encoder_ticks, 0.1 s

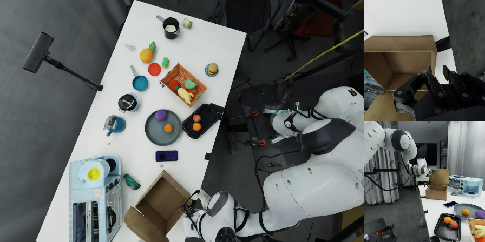R joints 13 43 16 -91 -16 156 -1, 704 368 153, 33 23 -92, -61 79 -2, 34. Camera 668 -52 886, -2 -10 -99, -98 18 0
2191,2533,2236,1011,1864,3820,2037,34

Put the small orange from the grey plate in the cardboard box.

2182,2524,2235,1003,1869,3814,2035,34
